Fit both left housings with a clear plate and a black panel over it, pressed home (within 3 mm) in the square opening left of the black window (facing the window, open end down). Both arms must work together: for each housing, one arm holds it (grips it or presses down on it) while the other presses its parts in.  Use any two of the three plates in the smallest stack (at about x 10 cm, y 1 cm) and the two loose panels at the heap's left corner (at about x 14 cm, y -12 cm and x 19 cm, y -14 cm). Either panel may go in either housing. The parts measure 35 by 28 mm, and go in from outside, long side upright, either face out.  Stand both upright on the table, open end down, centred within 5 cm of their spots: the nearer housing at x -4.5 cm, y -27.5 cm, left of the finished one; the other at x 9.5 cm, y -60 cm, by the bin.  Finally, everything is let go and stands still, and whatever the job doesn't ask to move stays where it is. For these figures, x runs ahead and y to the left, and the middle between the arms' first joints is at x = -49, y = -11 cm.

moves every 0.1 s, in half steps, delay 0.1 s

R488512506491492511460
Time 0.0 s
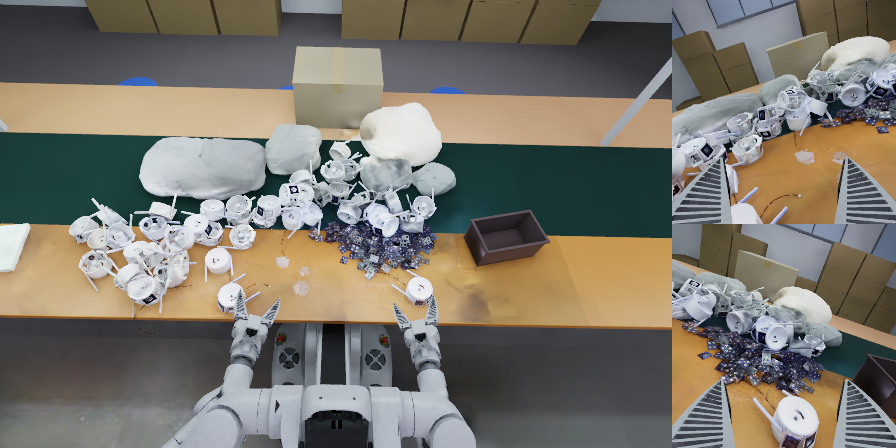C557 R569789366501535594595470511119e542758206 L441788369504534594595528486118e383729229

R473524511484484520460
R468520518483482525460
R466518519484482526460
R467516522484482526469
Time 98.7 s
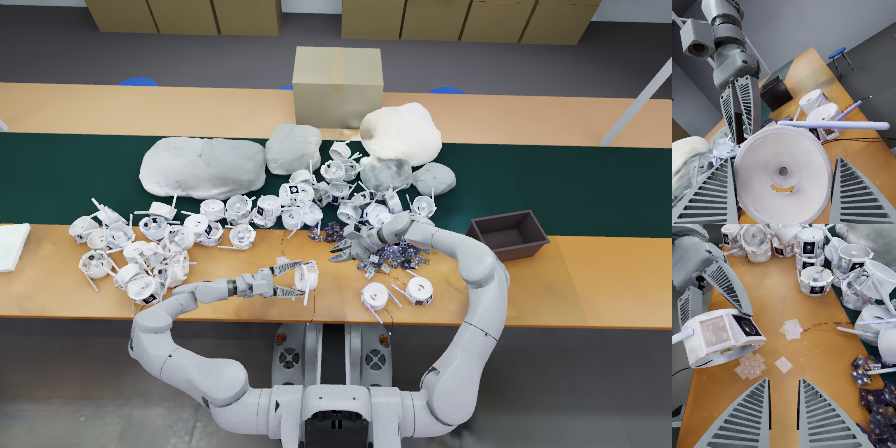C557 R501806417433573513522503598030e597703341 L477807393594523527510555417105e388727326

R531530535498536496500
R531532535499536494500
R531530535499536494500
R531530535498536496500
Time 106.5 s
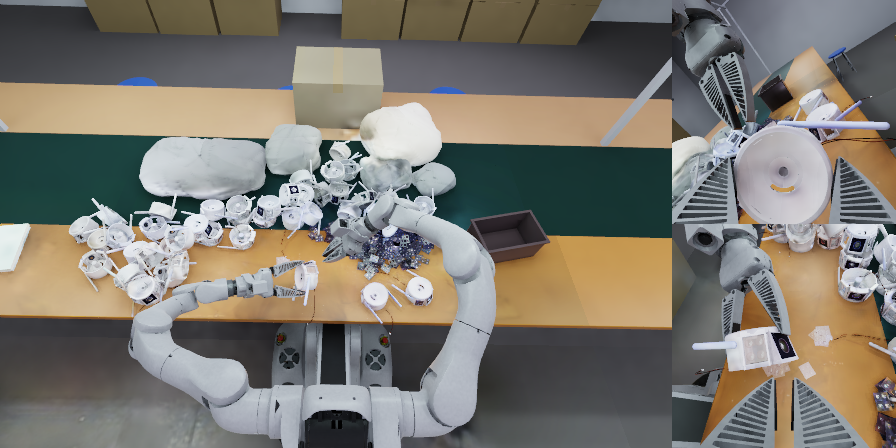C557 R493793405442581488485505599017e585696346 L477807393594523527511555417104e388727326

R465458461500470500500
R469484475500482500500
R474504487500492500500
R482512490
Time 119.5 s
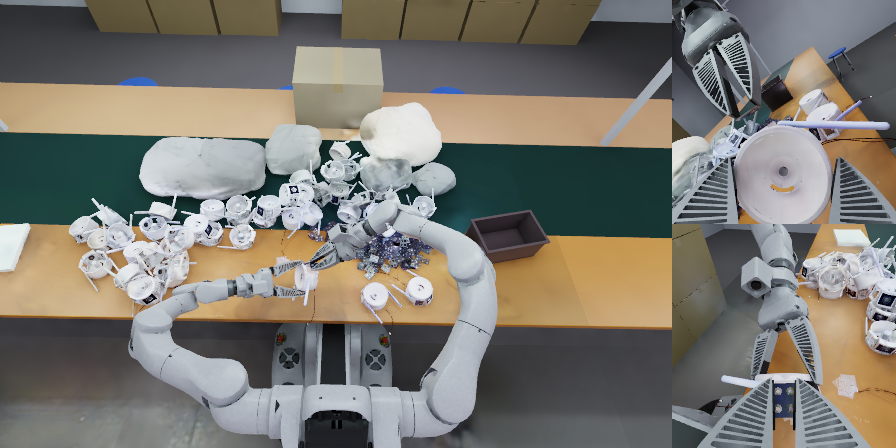C557 R483789397428566480475502597021e590706346 L476807393594523527511555417104e388727326

R496496502
hold
hold
hold
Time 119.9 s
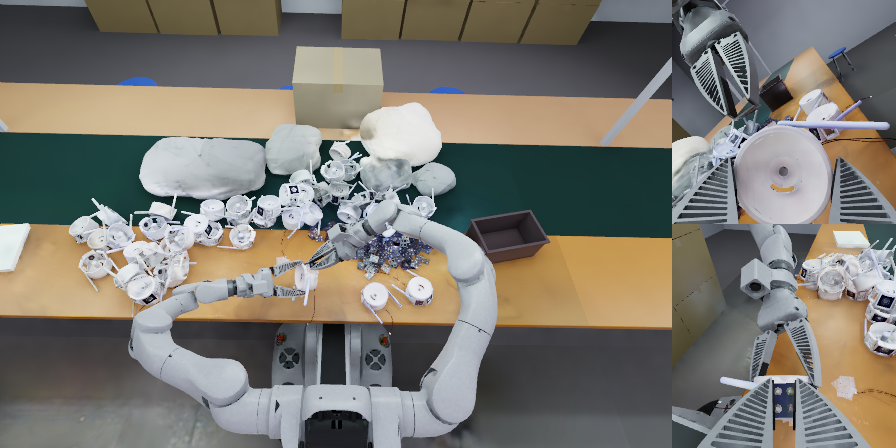C557 R483789397427566480475502597021e590706346 L476807393594523527511555417104e388727326

R496504499500498500500
R491508498
R494510495
R495506496
R496508499
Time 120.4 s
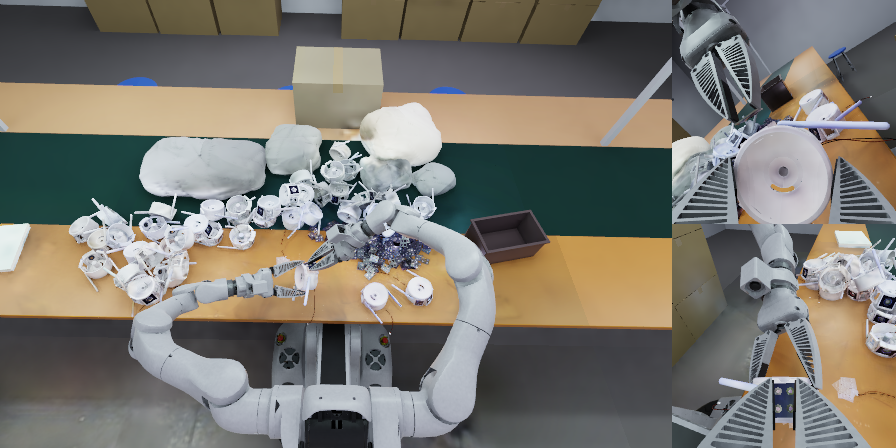C557 R482790397428566479474502596021e589707346 L476807393594523527511555417104e388727326

R496512499
R498508499
R498508499
R498510499
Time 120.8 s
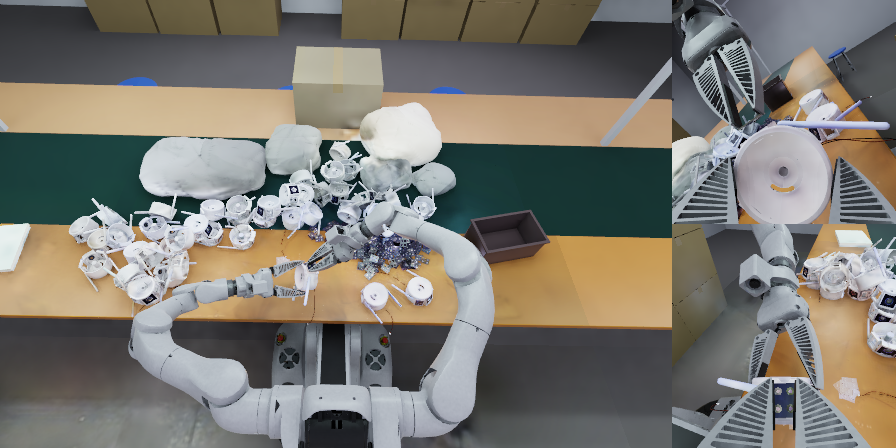C557 R481792397428566479474501596021e588707346 L476807393594523527511555417104e388727326

R498508499
R498510499
R498512499
R498510499
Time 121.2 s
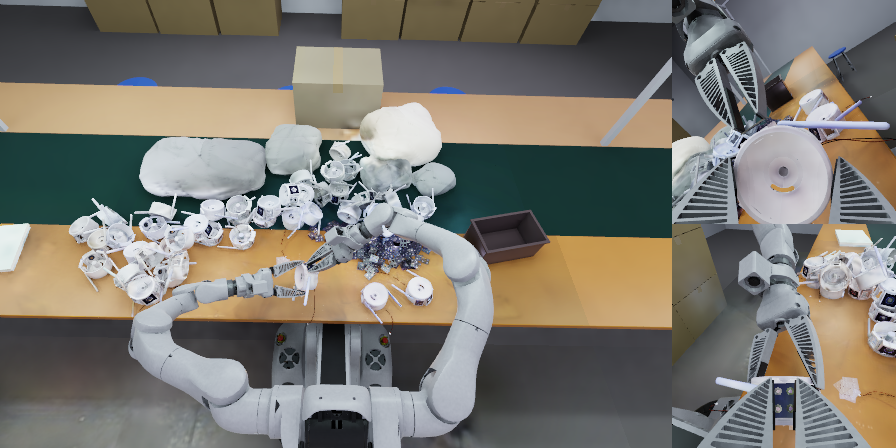C557 R481793397428566479474501597021e588708347 L476807393594523527511555417104e388727326

R500506497
R501502498
hold
hold
R501502498498500499514
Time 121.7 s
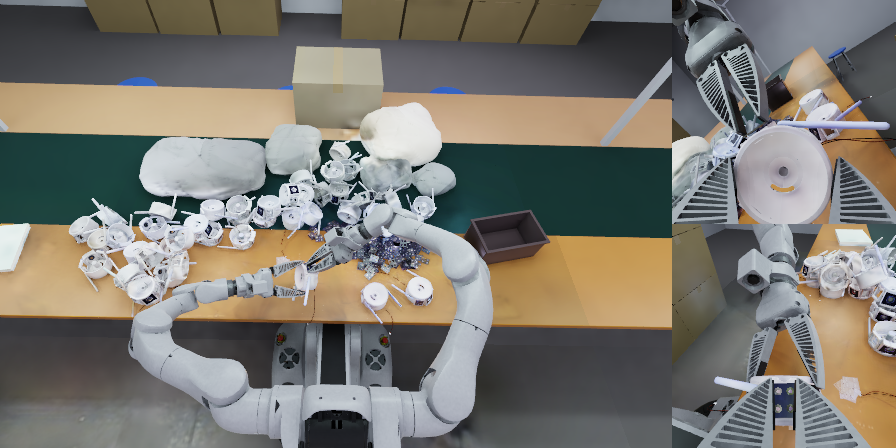C557 R480794397427566479474501597021e588708347 L476807393594523527511555417104e388727326

R501502498498500499509
hold
hold
hold
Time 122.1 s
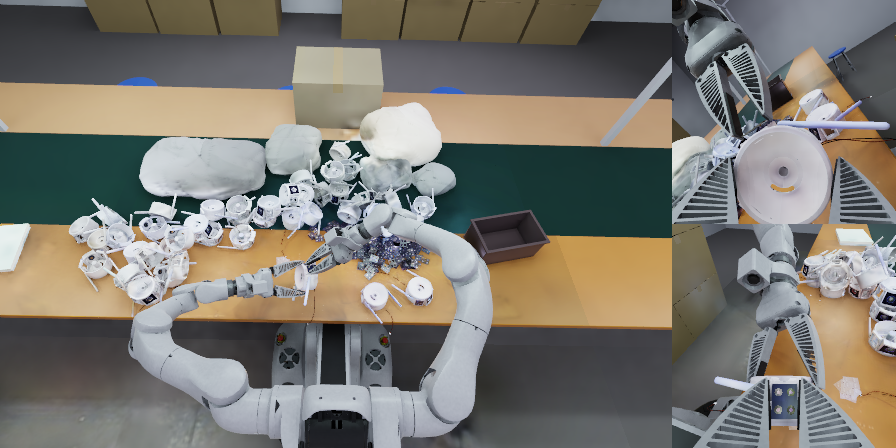C557 R480794396428566479474502596030e588708347 L476807393594523527511555417104e388727326

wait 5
R506494502
R513488503
R512488504
R506492505
R503496503500500500470
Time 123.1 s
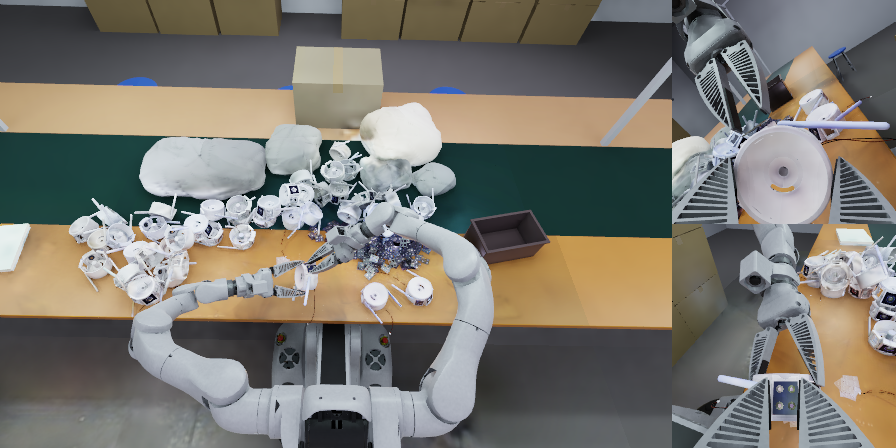C557 R482793397428566479473502596030e588708347 L476807393594523527511555417104e388727326

R502498501500500500470
R502498501500500500492
hold
hold
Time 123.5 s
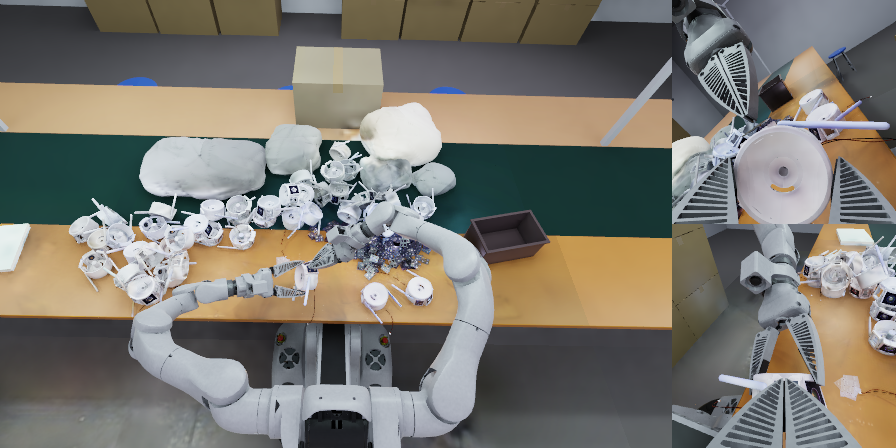C557 R482792397428566479473502596000e588708347 L476807393594523527511555417104e388727326

hold
R499504502
R497510500
R495514496
R495516496
R496516499
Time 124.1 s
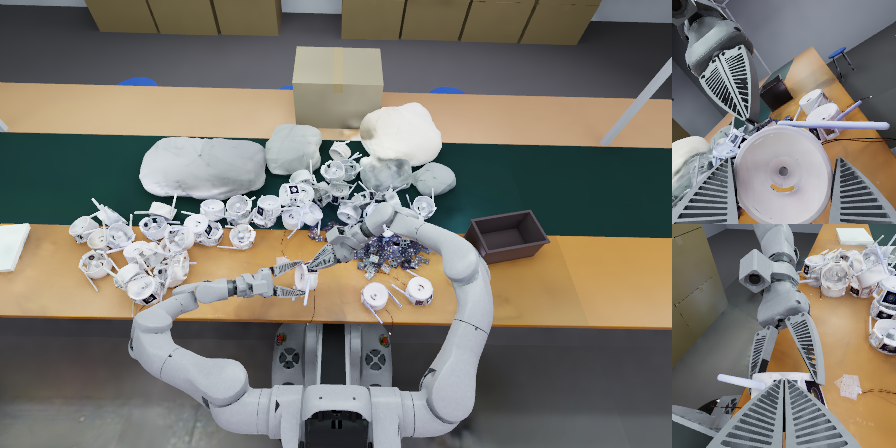C557 R481794397428566478474502596000e588709347 L476807393594523527511555417104e388727326

R496518499
R498514499
R500508500
R512490504
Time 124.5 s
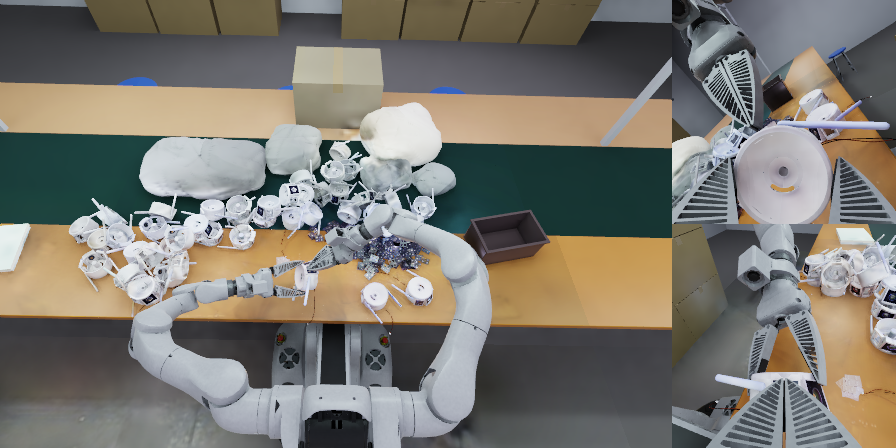C557 R481795396428566478474503596000e588709347 L476807393593523527511555417104e388727326

R523476506
R531478510
R528488507
R523494506
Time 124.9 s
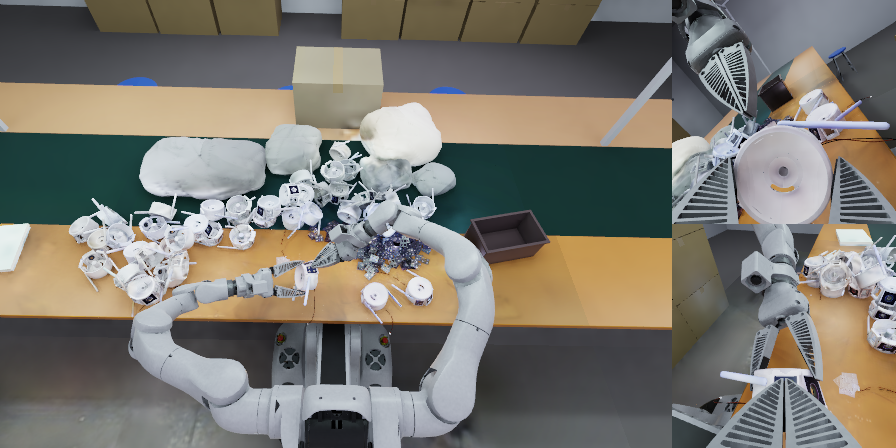C557 R485791398428566478474503596000e589708346 L476807393593523527511555417104e388727326

R519496505
R516498505
R515498504
R516498503
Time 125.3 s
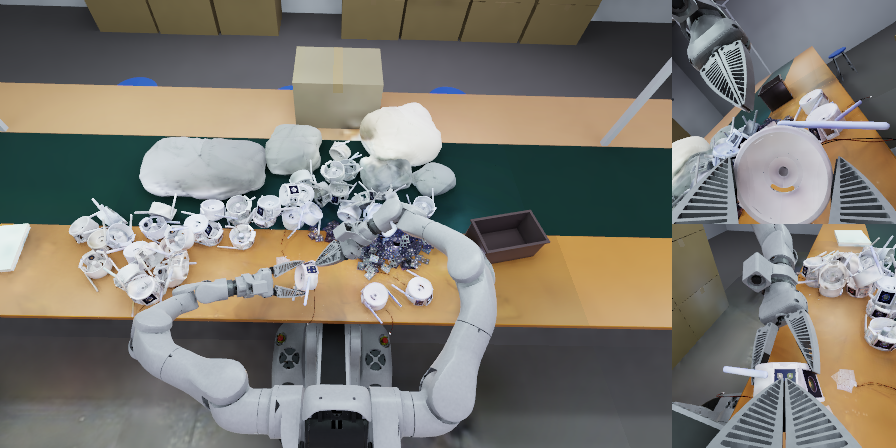C557 R488790399427565479474503596000e591708345 L476807393593523527511555417104e388727326

R516500503
R515500504
R512502502
R507502501
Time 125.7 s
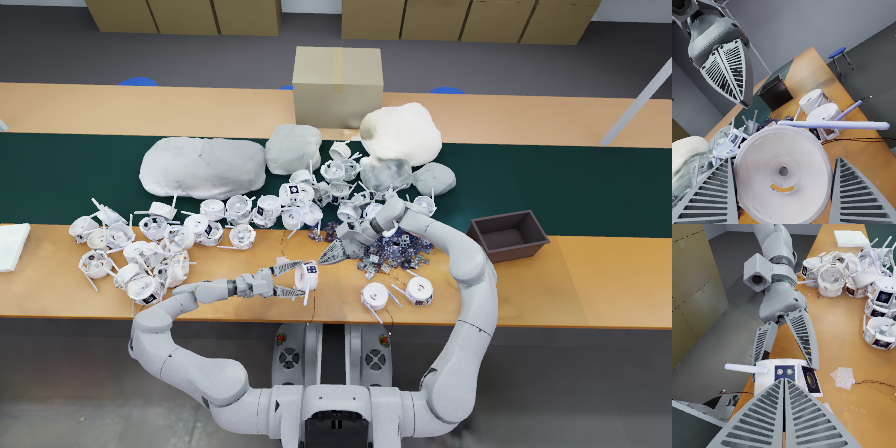C557 R490789399427565479474503597000e591708345 L476807393593523527511555417104e388727326

R506504499
R504504498
R504504498
R506504499
R503504500
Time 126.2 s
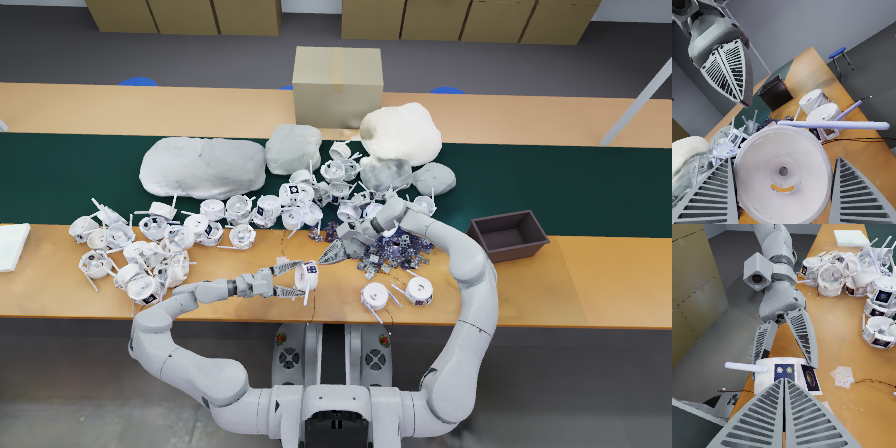C557 R490790399428566479474502596000e592707345 L476807393593523527511555417104e388727326

hold
hold
R511504499497516497540
R520508498491530495540
R524500499488536496540
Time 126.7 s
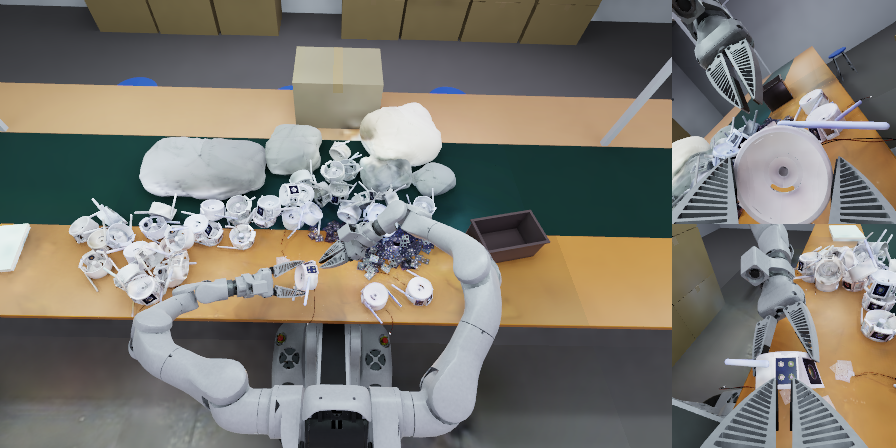C557 R493792398428567484483506598036e596705342 L476807393593523527511555417104e388727326

R524498502491538495540
R524500502491538495540 L508504506489490507490
R523498500490536497540 L516506513479482514490
R524502499488536496540 L518496519479478516490
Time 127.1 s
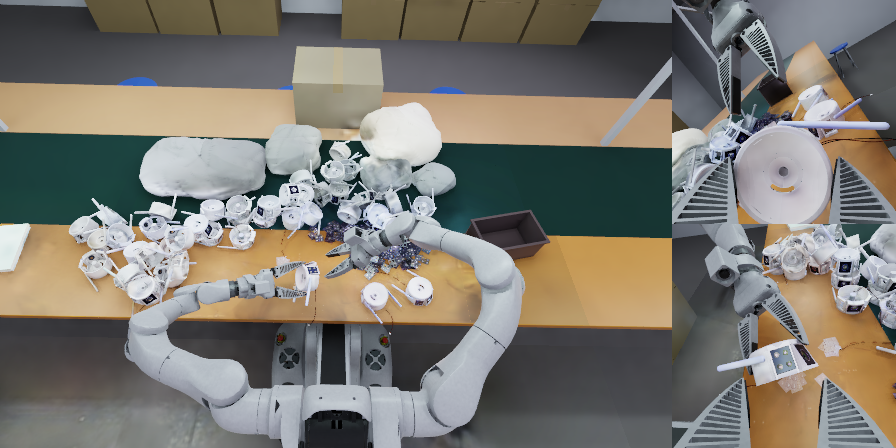C557 R498793398428569498509513599093e604698335 L478810394590530530513549414104e385723322

R524502499489536494527 L516492521479476516490
R524502499489536494511 L516492518478476518490
R525502497491536495500 L517494517478476518490
R525506497491536495500 L520496516478476518490
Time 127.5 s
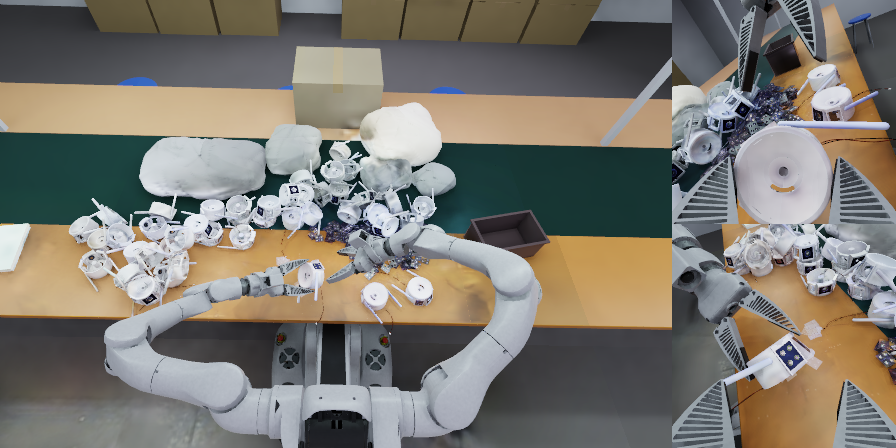C557 R503795398432572511535519592119e609694330 L482810397579547539523536410104e380713314

R525504497489536494500 L519498515476476517490
R527506496489536494500 L520498514478478518490
R527506496489536494500 L521500515478480518490
R527506496489534494500 L524500512478480518490
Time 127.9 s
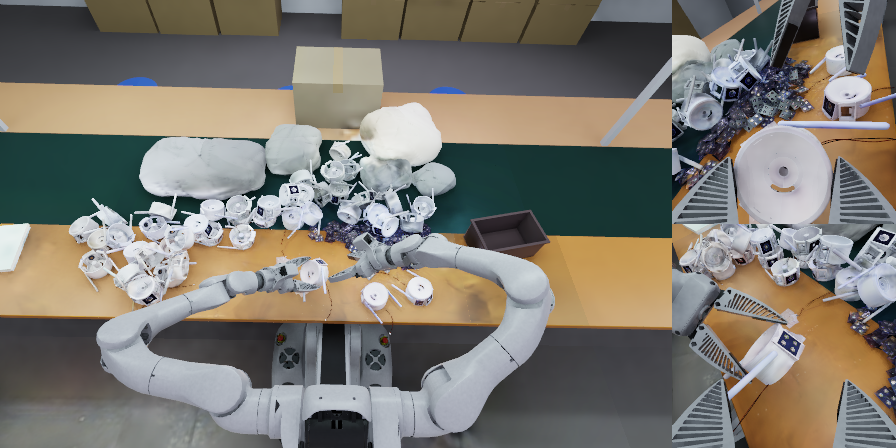C557 R508796397439576523558524578119e613693325 L486811400566563542535523409104e381706316

R527506496489534494500e514504483 L522502510478480518490
R526508493489536494500e513508484 L522504508478480521490
R522504492489536494500 L521506509478480521490
R522504495491534495500 L521506509476482520490
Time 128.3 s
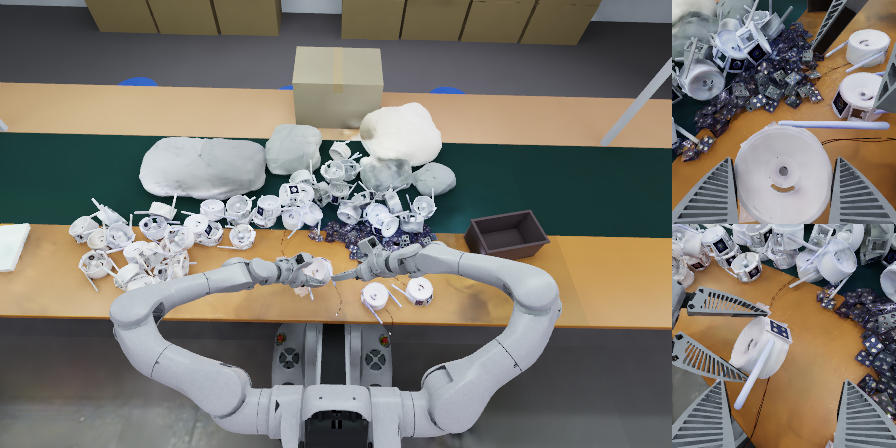C557 R515799396450581531578526558119e615693322 L490811403550577539548513413104e390698328

R521502499491534495500 L521506512476480520490
R523504500490534497500 L520506514478480521490
R526504503490534497500 L520506514478480521490
R531502515487534497500 L520506514478480521490
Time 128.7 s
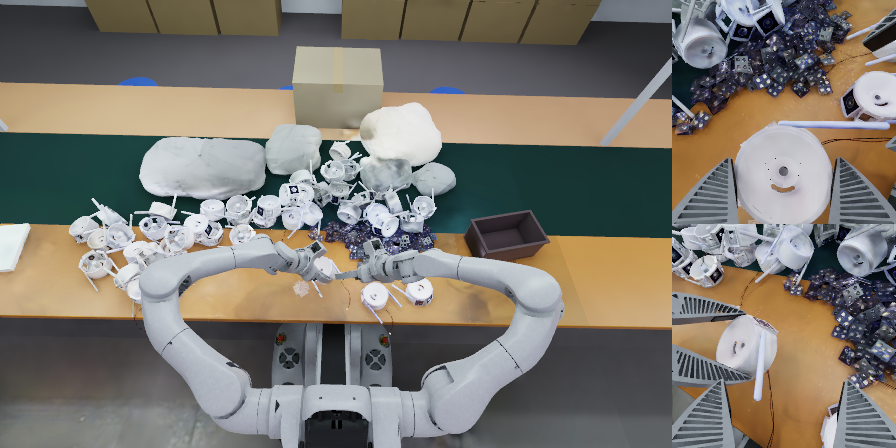C557 R520800396461585536590527534119e615692322 L493813405533589531561504421103e407691341

R537502525487532497500 L521504515476480520490
R544502541487532500500 L520504514481480518490
R549504545485530503500 L519506515483480517490
R532502531489518501500 L514504509488488511490
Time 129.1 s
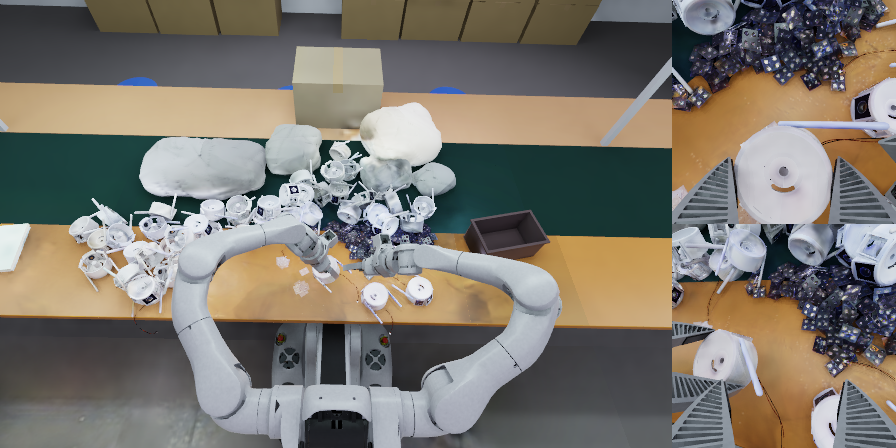C557 R529801403469589535595529510119e614692323 L497814407518596520573501432103e426688349

R530502530489516501500 L508508506492488509490
R540502540486520504500e495522516 L506514502492482509490e551516513
R542502544486518504500e495526516 L507514503492482509490e551516510
R543510540485520506500 L506518502494482508490
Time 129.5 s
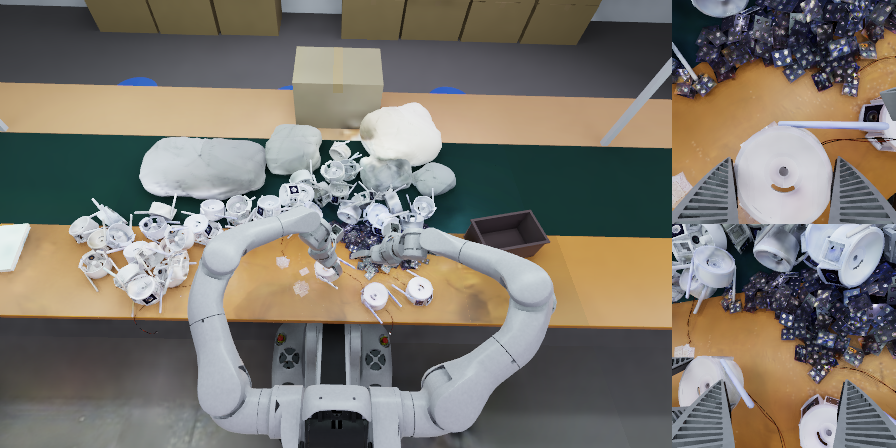C557 R537801411471591531595531496119e612694326 L499815409510598516580501440103e438689351

R546508545483522505500 L503520503495480509490
R540506543486520504500 L505518504498480509490
R518504522493510502500e494528513 L505524507500474510490
Re502528504 L505530507502468510490
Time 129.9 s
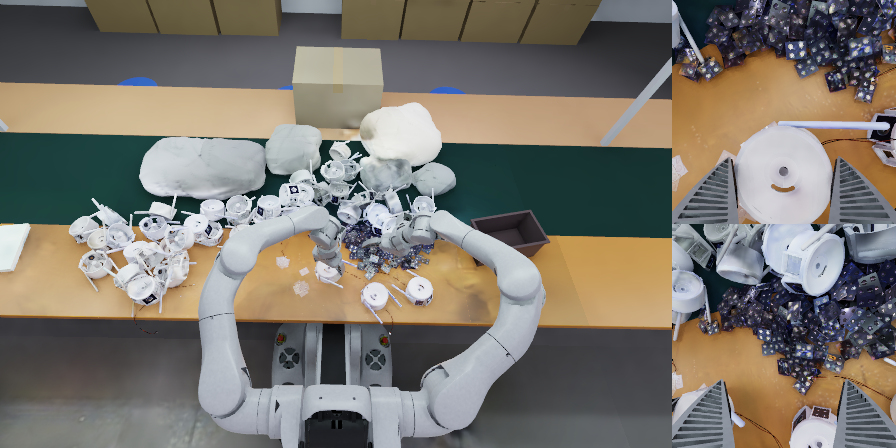C557 R544802419473592528592533481119e610697329 L499819410501599515589506454103e447692353

R501506493 L505534507502466510490
R501502496 L502534504502464510490
L500542503504472508490
Re503518500 L502544501502484504490
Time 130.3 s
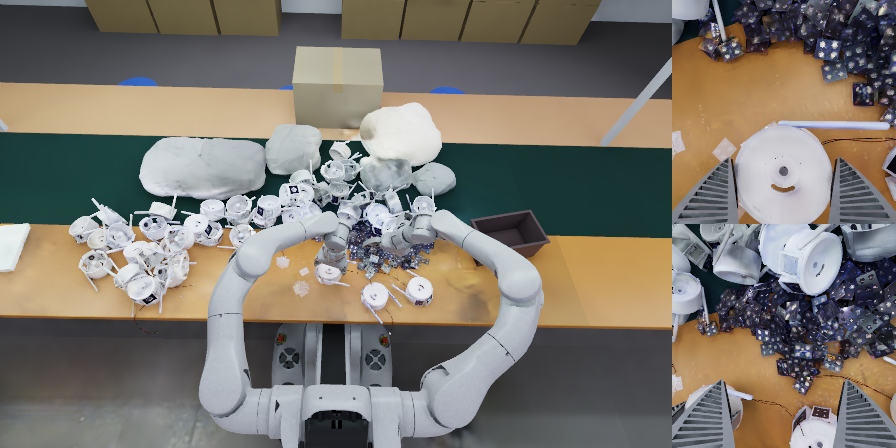C557 R545802418472592527592533481119e611700329 L499825411491598516596512477103e454697353

Re504522501 L501536498500490503490
R502508494 L498530499
L500526497
L500522500
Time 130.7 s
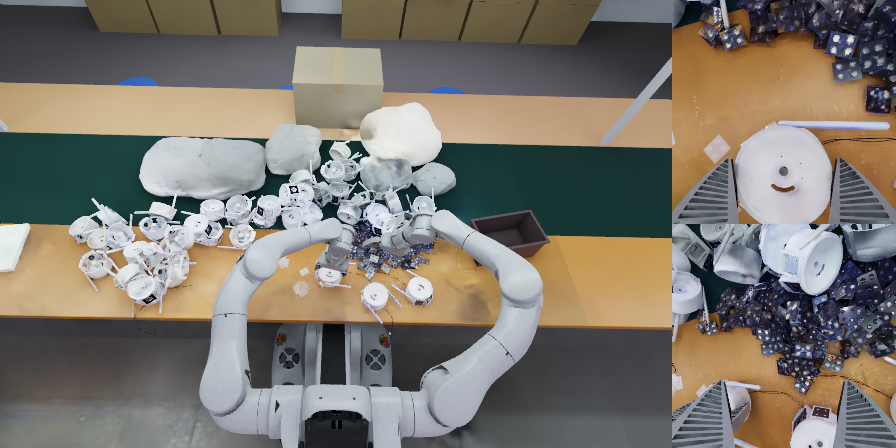C557 R545803418472592527592533481119e611702329 L499832411490598516597513481103e456701354

L500518500
Re503522500 L500516500
Re504524498 L499514502
R504508495 L499514502
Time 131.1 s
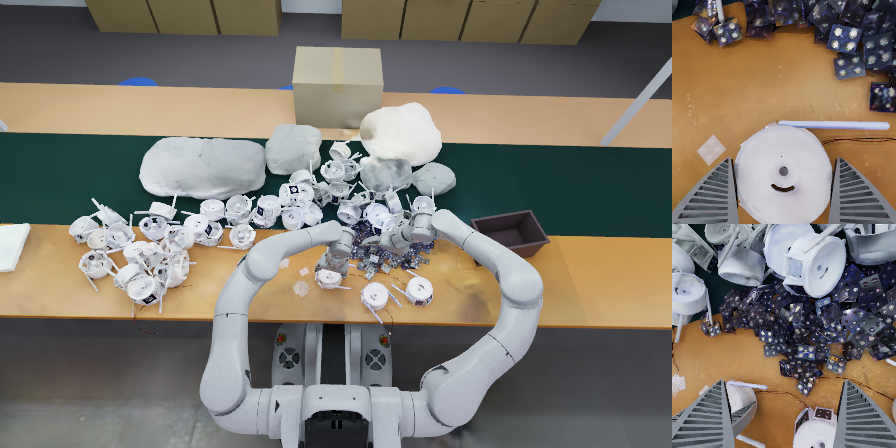C557 R544803418472592527592533481119e611704329 L500834411490598516597513481103e457703354

L500514500e511502499
L500514500e511502499
L503504503
hold
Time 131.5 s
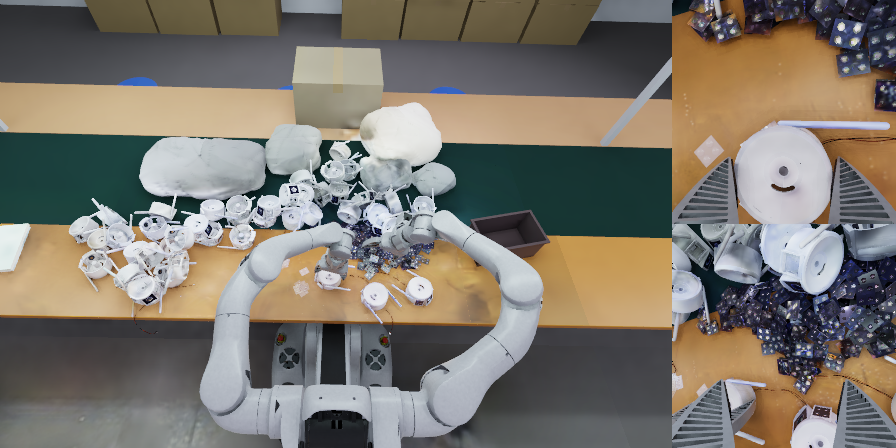C557 R544802418472592527592533481119e612705329 L499836411489598516597514481103e459704353

Re503514500
Re502514501
R504506495
hold
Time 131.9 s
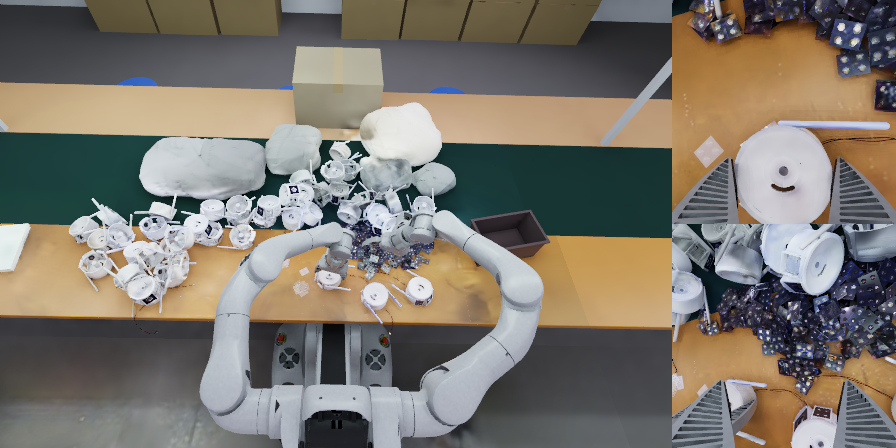C557 R544802418472592527592533481119e612706329 L499836411489598516597514481103e459704353

hold
hold
hold
hold
hold
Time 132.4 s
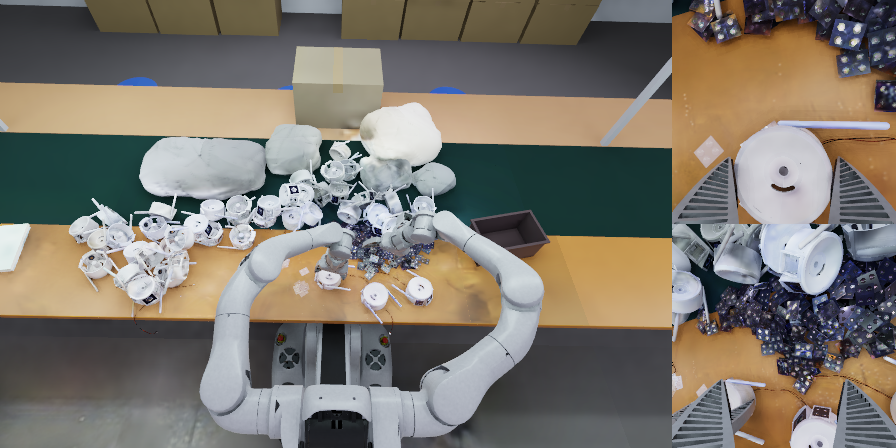C557 R545803418472592527592533481119e612707329 L499836411489598516597514481103e459704353

hold
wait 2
L502502501500500500518
L502502501500500500518
L501504498500500500517
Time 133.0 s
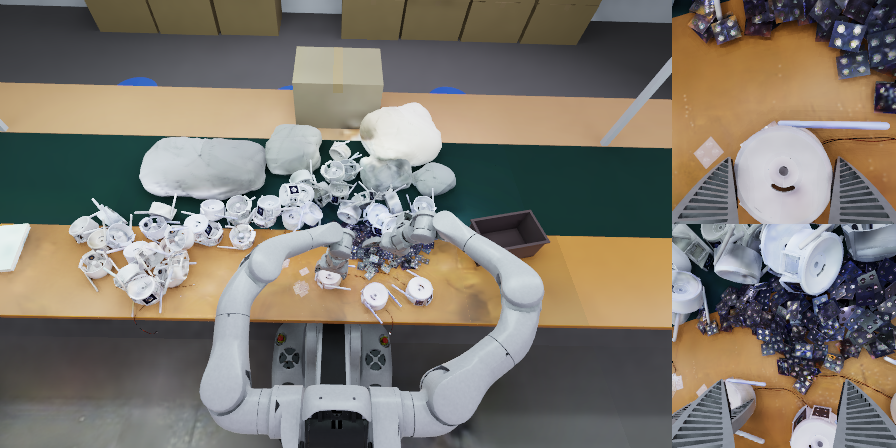C557 R545802418472592527592533481119e612707329 L499836411489598516597514481116e459704353

hold
hold
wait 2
L504470495
L505440491
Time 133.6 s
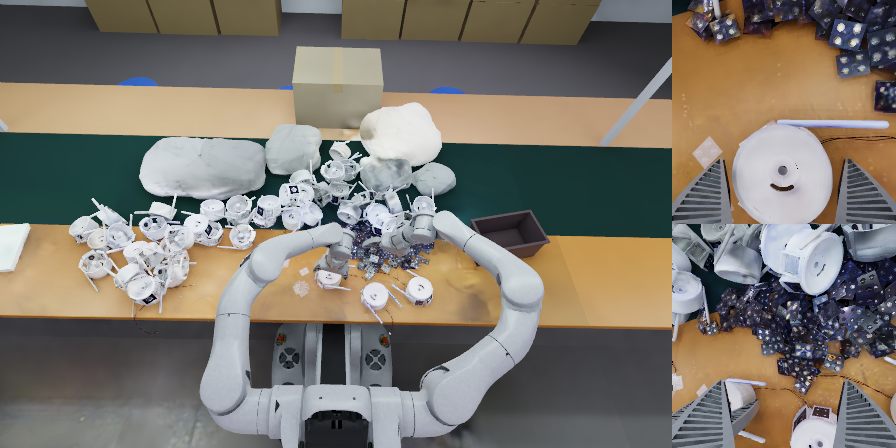C557 R545802418472592527592533481119e612707329 L500835410489598515597514481118e458702353

L506444499
L502442504501500498500
L502430501501502496500
L500450503
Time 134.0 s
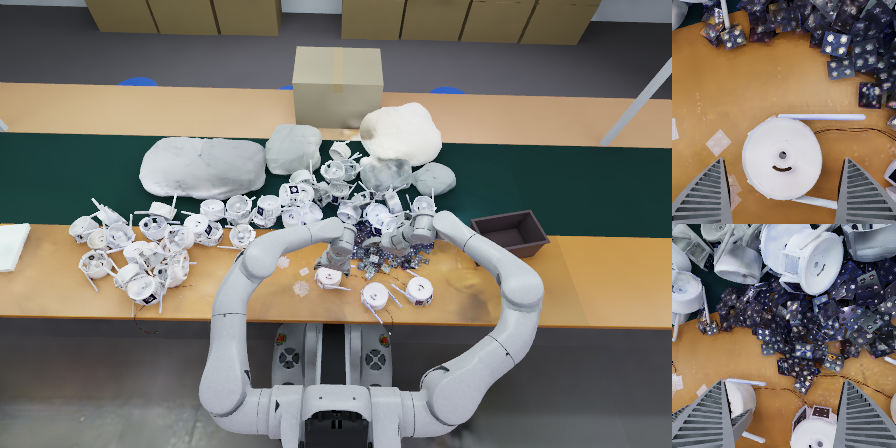C557 R545802418472592527592533481119e612707329 L501823409491598516597512480118e455696353

L491458521502504494500
Re499514502 L484454533503506487500
Re502516501 L474458554505510481500
R501506496 L465470562504510480500
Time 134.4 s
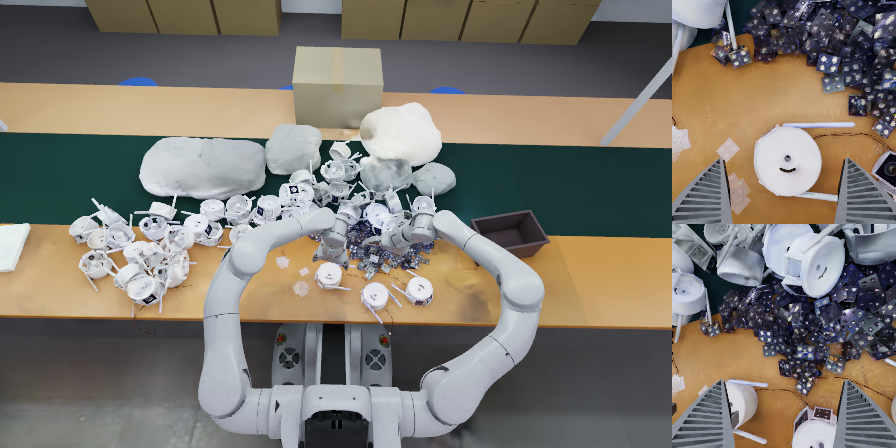C557 R544802418472592527592533481119e612708329 L499816415500598518597504475118e448691352

L466478555502508481500
R477512487501500493500 L463484545503506484500
R456526472501502486500 L459488544501508486500
R444530465500504484500 L456488544501508486500
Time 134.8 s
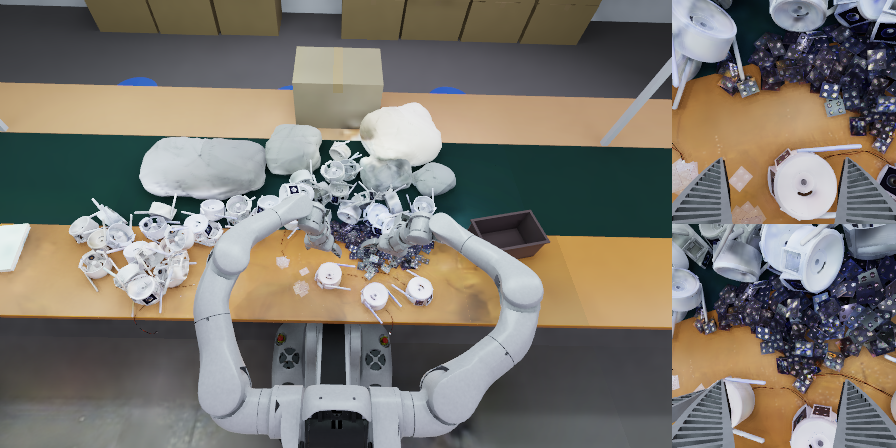C557 R541805416477593528594528481119e611708330 L492812426514597520595493469118e439691352

R445534460499506486500 L452488528500504490500e460508498
R445536460499506486500 L446488513e457502496
R446538459499504486500 L445490507500500497500
R443536459500504484500 L441486493499498502500
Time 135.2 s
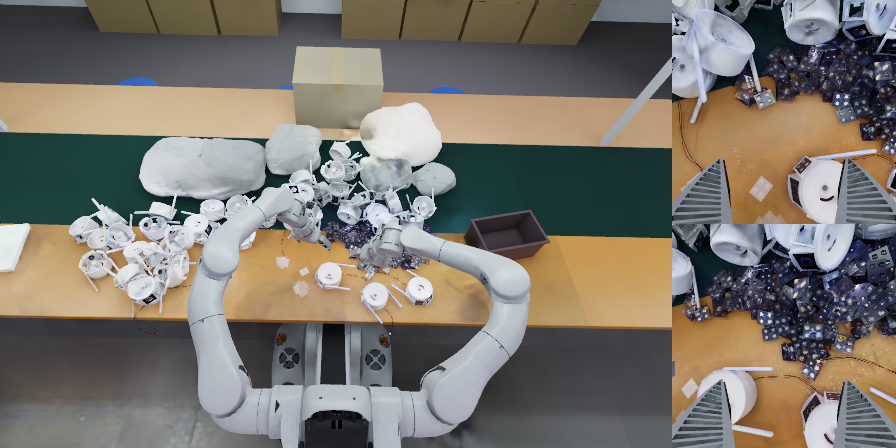C557 R530811409489595529596518477119e604707336 L482810431519596520594489467118e432691351

R439534458500504484500 L435480478498494509500
R439532461500502487500 L438478475500494510500
R436518474498500493500 L441476475500494510500
R434508483e444498531 L437476472498494512500
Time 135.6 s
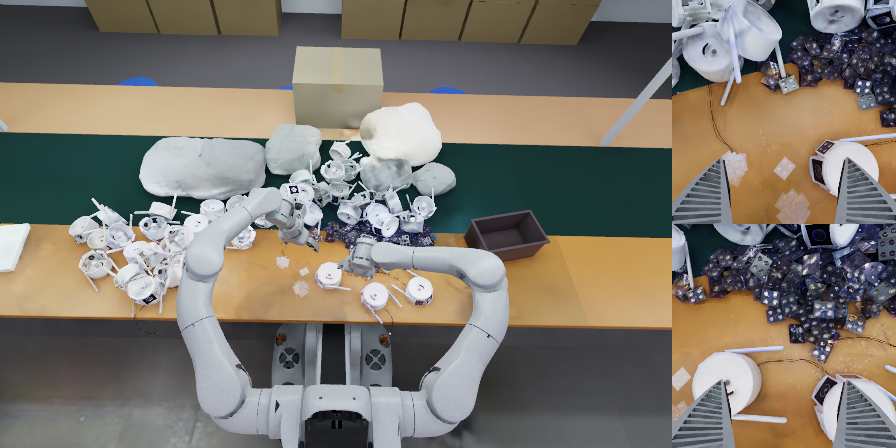C557 R520817403499596529597509476119e594708343 L470807425512598519595494470118e425688349

R435504488498500499500e445498527 L437476472500494513500
R458500494 L463482483501496508500
R455492502497496503500 L463480483499494507500
R441486509497494507500 L446480474498494512500
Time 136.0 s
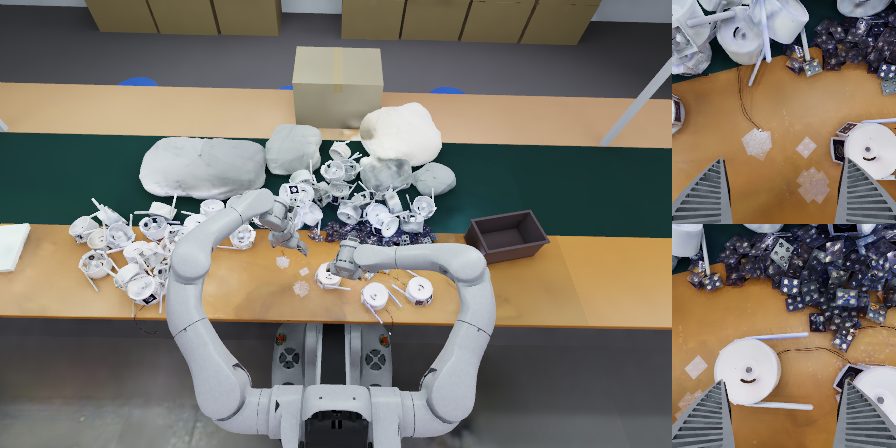C557 R511817403499596529597508477119e586708348 L460805419504598518597501474118e419684345

R436484510497494507500 L442478473500494513500
R452490505496496505500 L463480483501496506500
R470506502 L469482488501496506500
R480516502 L466486485499496507500
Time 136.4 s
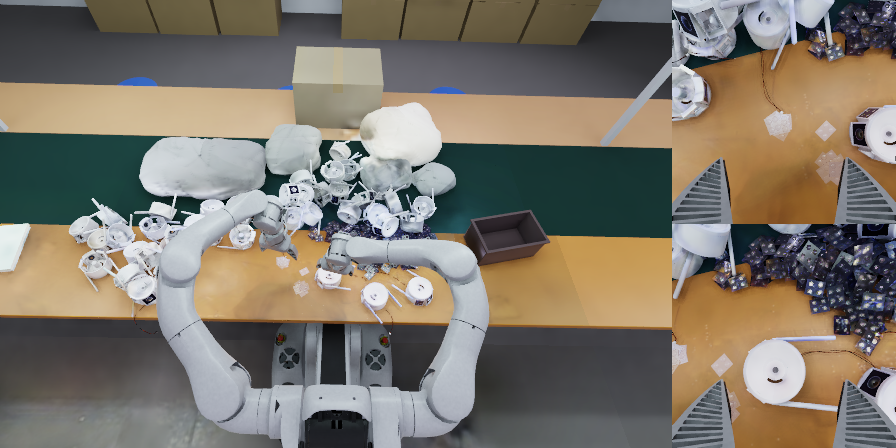C557 R503815405496596528597510480119e581709349 L451802414496599517597507477118e416680342

R483516502 L472486487501496506500
R486514501499500504500 L478488490501496506500e504472488
R487512500e500522500 L481490492e510470490
R490510502 L492482501
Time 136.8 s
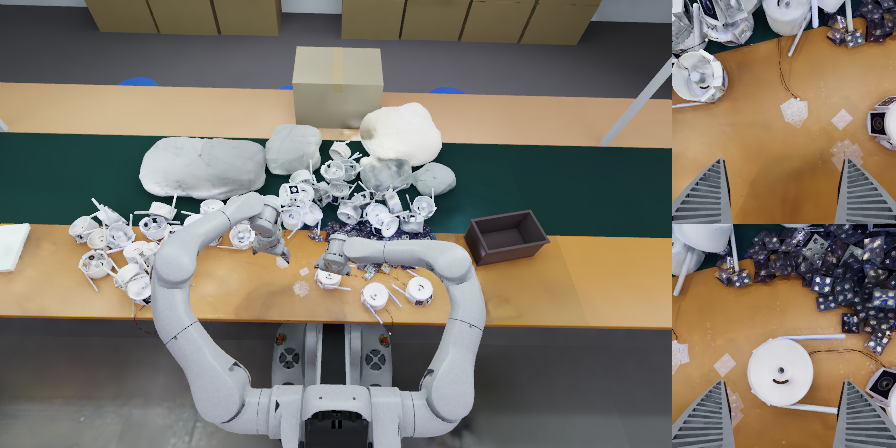C557 R501819406494596528597511480119e579711350 L445801411492598516597511480118e415678340

R492506501 L493486499502500501500
R493504502 L490492497500498503500
R490504502 L490494497e512482494
R490504502 L491494498500498503500e515480494
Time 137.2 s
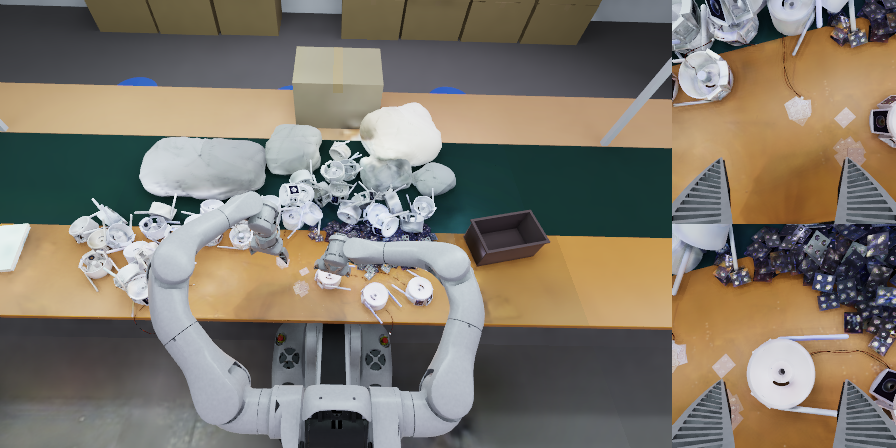C557 R501820406494596527597511480119e579713350 L442801410491598515597512481118e416675339

R490504500499498502500 L496486502
R490502500 L497490500
R492500501 L497496500
R492498501 L497496500
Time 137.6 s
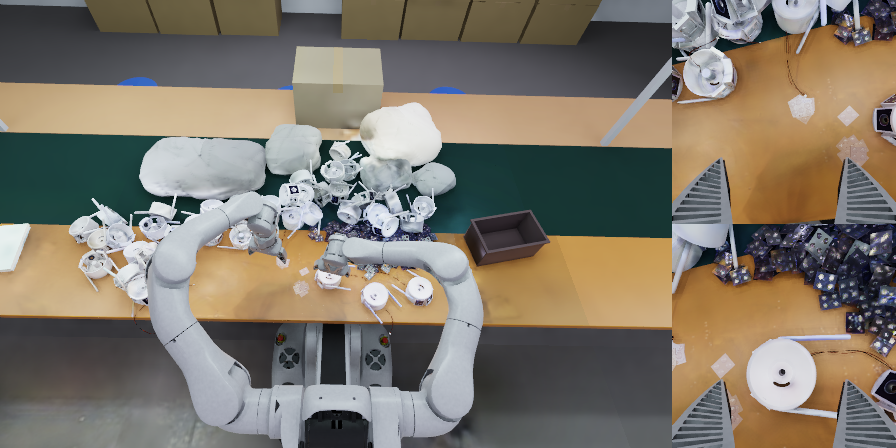C557 R500821406494596527597511480119e579713350 L442799410490598516597513481118e417673339

R492498501 L497496500e507492498
R492498501 L497496500
R491498498 L505494504
R493498499
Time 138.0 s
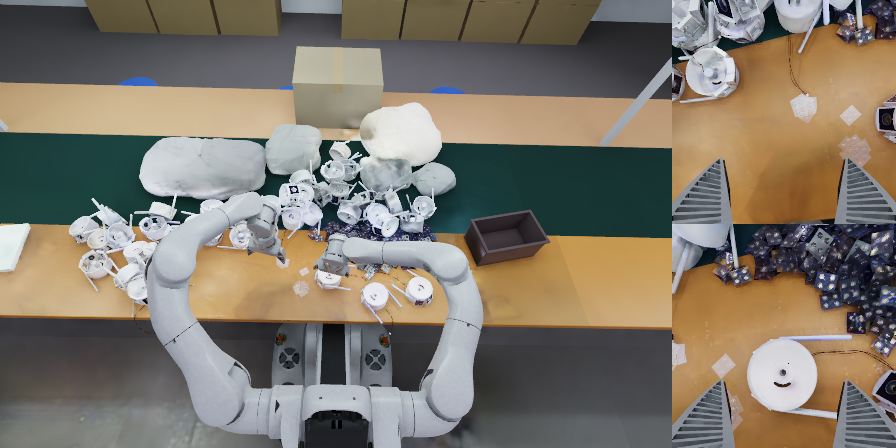C557 R500821406494596527597512480119e578714350 L442799410490598516597513481118e417672338

hold
hold
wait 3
R501524508
R500548516499502502500
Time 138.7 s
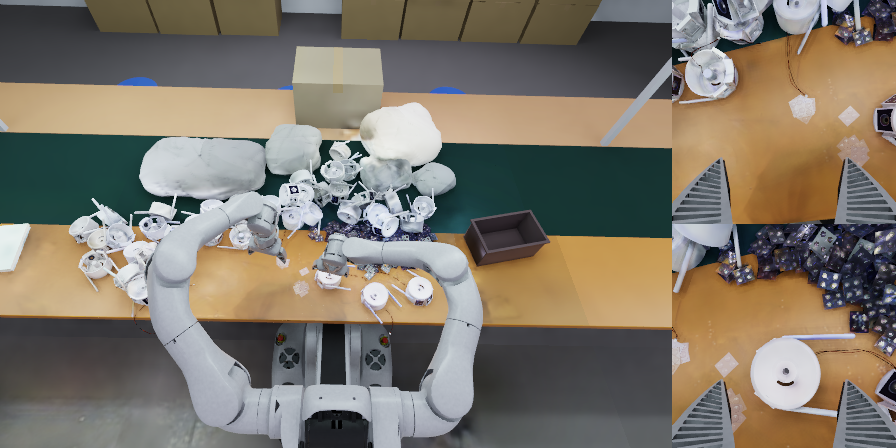C557 R499822408493596527597512480119e578715351 L442799410490598516597513481118e418672338

R499542507
R503540503
R501540506
R502538504
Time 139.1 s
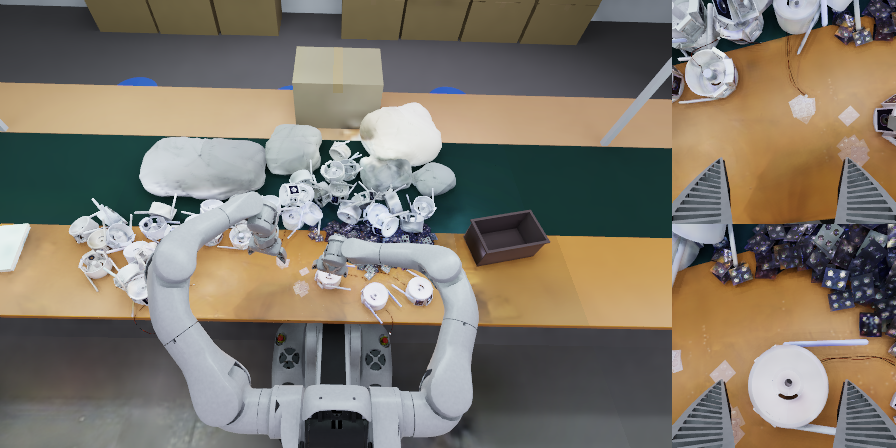C557 R498829410493596527597513479119e576720351 L442799410490598516597513481118e418672338

R502532501e497532497
R502528501e500530497
R503524497
R503518500
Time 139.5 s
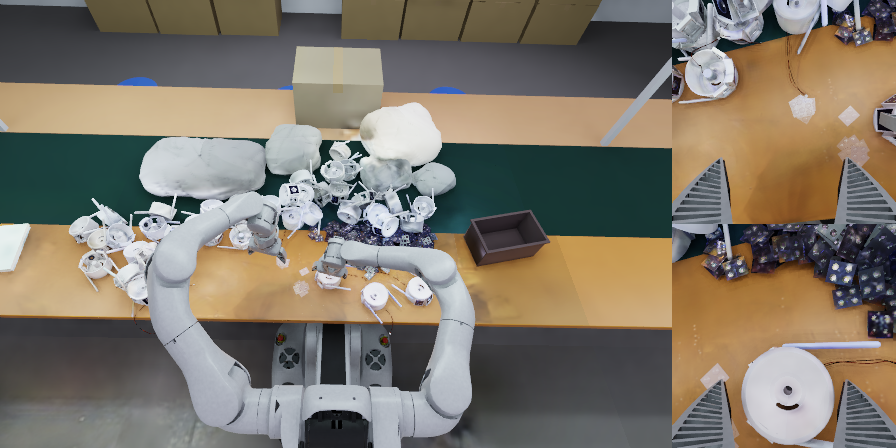C557 R499834411493596527597513479119e575724351 L442799410490598516597513481118e418672338

R500512500
R500512500
R500512500
R500514500
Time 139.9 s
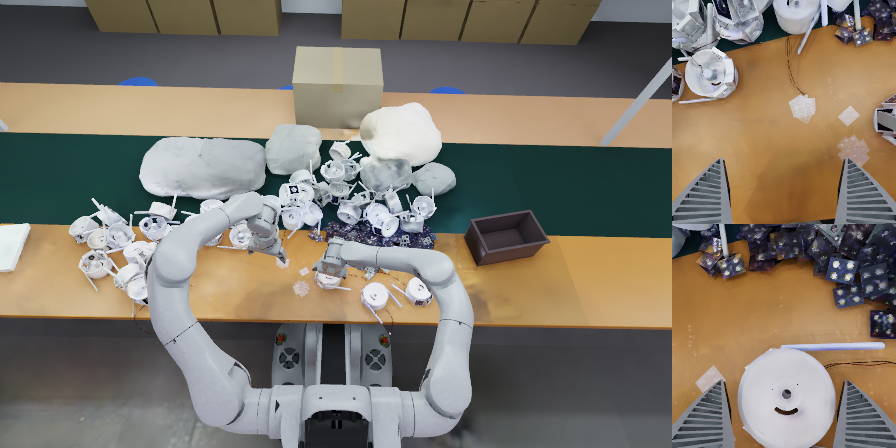C557 R498836412493596527597513479119e574726350 L442799410490598516597513481118e418672338

R500514500
R501510498
R503508497
R504506495
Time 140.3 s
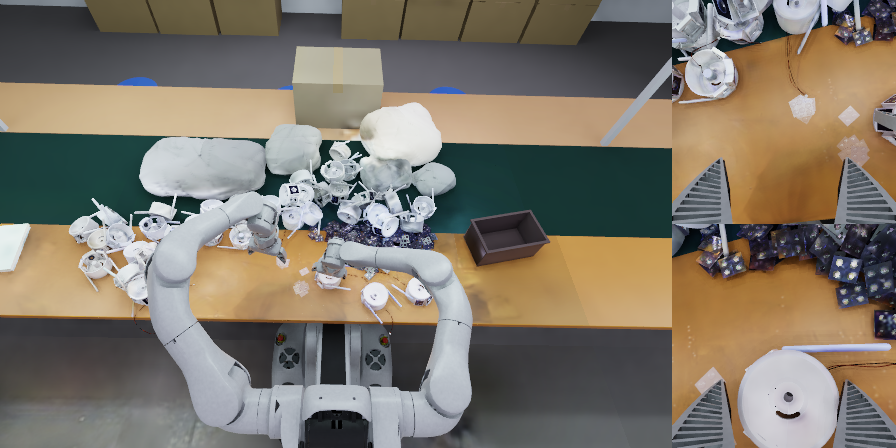C557 R498837412493596527597513479119e574726350 L442799410490598516597513481118e418672338

R504506495
R503502497
hold
hold
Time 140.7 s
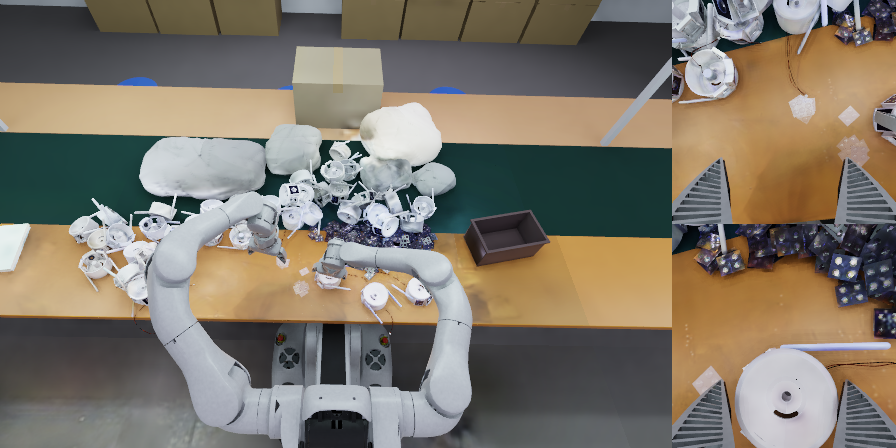C557 R498838411493596526597513480119e574727350 L442799410490598516597513481118e418672338

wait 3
R502500501500500500460
R500500503500500500460
R500500503500500500460
R500500500500500500460
